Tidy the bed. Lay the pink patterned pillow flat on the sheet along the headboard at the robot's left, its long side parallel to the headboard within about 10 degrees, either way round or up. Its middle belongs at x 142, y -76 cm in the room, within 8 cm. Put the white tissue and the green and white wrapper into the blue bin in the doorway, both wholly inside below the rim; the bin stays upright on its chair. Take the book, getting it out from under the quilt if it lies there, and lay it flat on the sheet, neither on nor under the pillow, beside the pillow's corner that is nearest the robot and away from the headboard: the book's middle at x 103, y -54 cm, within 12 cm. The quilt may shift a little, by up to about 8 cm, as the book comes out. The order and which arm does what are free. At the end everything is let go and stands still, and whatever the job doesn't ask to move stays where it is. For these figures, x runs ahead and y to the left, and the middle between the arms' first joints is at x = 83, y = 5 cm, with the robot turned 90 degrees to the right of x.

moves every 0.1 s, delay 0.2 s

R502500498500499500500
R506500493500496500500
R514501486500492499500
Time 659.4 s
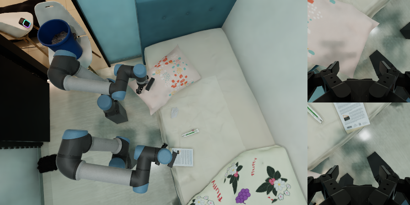C574 R511771236496600501458499409085 L478769356500600502454502411085

R522502477500487499500
R529503467501482499500
R535504458501478499500
R538505450501475499500
R539505444500473498500
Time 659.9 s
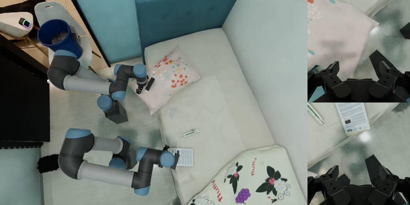C574 R516771231497600501467500406085 L478769356500600502454502411085

R537506442500473498500
R534506442500474498500
R529506445500476499500
R524506452500480499500
R517505463500485499500
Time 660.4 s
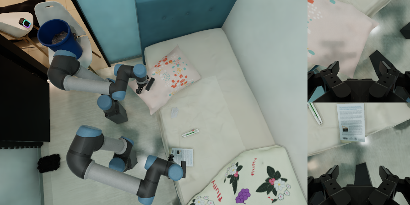C574 R527772216499600500493500400085 L478769356500600502454502411085

R511504476500490500500
R506502486500494500500
R503502493
R501501496
R500501498
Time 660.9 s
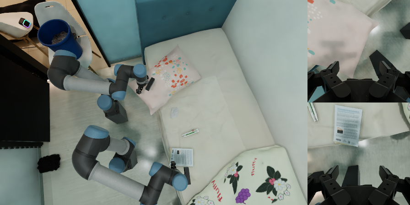C574 R532773206500600500509500400085 L478769356500600502454502411085

hold
hold
hold
hold
hold
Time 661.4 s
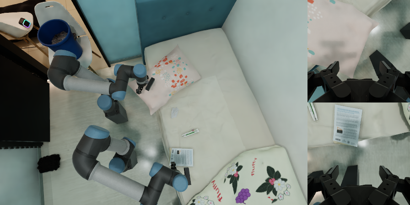C574 R532773205500600500510500400085 L478769356500600502454502411085

hold
L502500500500498500500
L504501500500496500500
L508501499501492500500
L512501499501489501500
L515502499501485501500
L519502499502482501500
L522503498502479501500
L526504498502476501500
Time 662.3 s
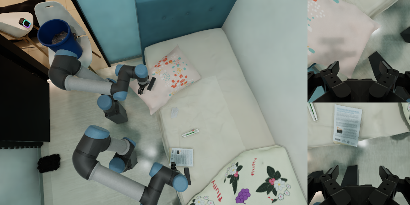C574 R532773205500600500510500400085 L480769356499600502462502408085

L529505497503474501500
L532506497503471501500
L534508497503469501500
L537509497504466501500
L539511496504464500500
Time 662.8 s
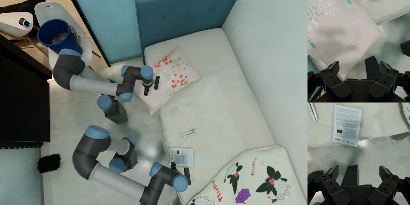C574 R532773205499600500510500400085 L488771355497600504486504401085

L541513496505462500500
L543515495505461500500
L544517495506459500500
L545519495506458500500
L546521494506457499500
